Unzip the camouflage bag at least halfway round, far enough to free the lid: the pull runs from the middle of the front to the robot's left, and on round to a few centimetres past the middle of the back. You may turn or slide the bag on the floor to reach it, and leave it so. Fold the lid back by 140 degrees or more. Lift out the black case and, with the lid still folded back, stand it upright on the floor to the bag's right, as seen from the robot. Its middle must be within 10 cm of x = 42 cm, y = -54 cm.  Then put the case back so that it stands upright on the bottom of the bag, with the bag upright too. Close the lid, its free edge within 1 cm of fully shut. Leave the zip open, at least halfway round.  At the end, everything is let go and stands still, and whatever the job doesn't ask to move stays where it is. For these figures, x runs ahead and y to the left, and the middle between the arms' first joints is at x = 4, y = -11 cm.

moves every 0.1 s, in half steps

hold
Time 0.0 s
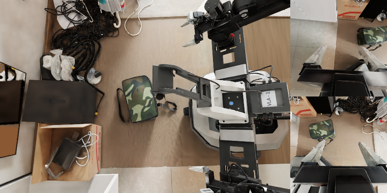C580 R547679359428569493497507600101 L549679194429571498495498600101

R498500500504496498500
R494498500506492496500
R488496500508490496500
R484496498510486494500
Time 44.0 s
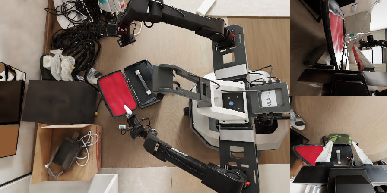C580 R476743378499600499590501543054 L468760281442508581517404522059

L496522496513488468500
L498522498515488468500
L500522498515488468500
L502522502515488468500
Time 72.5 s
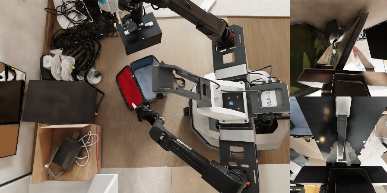C580 R493727403502600499462502593019 L487784295445556562416468455059

R496498498
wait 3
R500504498
R500508498
R502518498
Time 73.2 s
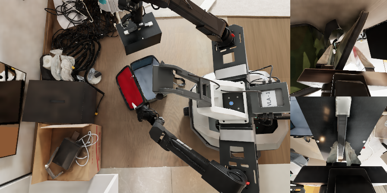C580 R493727403501600499462502593019 L487784295445556562416468455059

R502530498
R502546498
R506558496
R510572496
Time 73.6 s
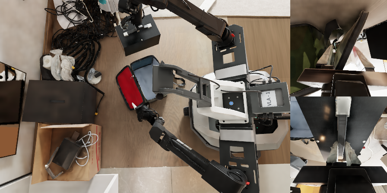C580 R491733403499600499462500592019 L487784295445556562416468455059

R512582496498502494490
R514588496498502494490
R514590496
R510590496
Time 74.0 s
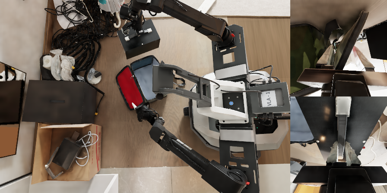C580 R492746403500600499462501593019 L487784295445556562416468455059

R508586496
R508560496
R510554494
R508550496
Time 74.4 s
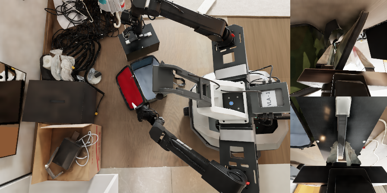C580 R492756403501600499462502593019 L487784295445556562416468455059

R508546496
R508542496
R510538496
R510534496
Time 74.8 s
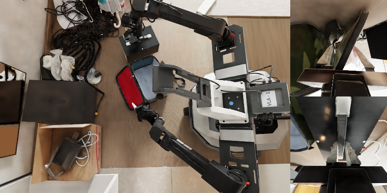C580 R492762402501600499462502593019 L487784295445556562416468455059

R510526496
R508522496
R508522496
R506524498
